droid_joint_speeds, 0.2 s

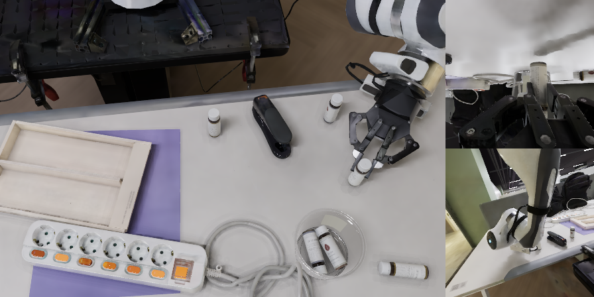R joints 77 56 -21 -101 -54 123 146, 471 370 55, 68 -57 -46, 64 77 1, 23. Camera 763 73 788, -45 6 -89, 14 99 0

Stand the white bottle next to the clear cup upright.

[-0.01, 0.07, 0.01, 0.05, 0.01, 0.01, 0.02, 1.00]
